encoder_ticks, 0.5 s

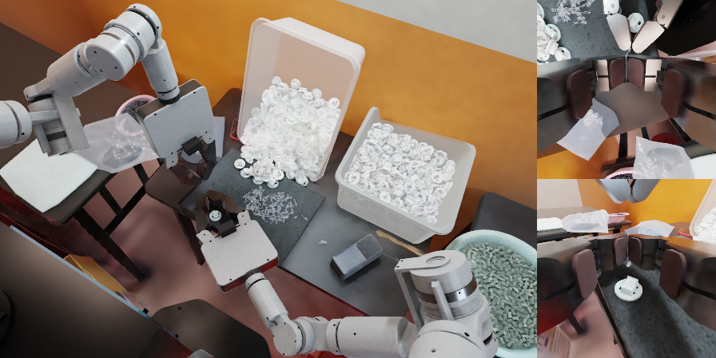R joints -35 85 -44 -83 119 -53 -45, 426 142 47, 51 83 -21, 85 -53 -4, 17. L joints -141 -87 144 -105 -56 120 31, 443 167 98, -3 -11 -99, -93 37 -1, 13. Camera 75 -252 932, 47 26 -85, 49 -87 0
1652,3017,1549,1108,3402,1445,1536,17,446,1053,3688,852,1406,3410,2401,13

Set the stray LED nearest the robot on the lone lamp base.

1647,3021,1559,1129,3398,1460,1581,32,446,1053,3688,852,1406,3410,2401,12
